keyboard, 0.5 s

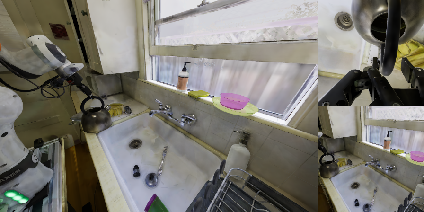R -447 264 625, 30 92 26, -77 8 63, 41. Camera 500, 1 46 89, 100 -1 0

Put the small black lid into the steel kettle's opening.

> d63 r26 w25 k13 q8 l2 z6
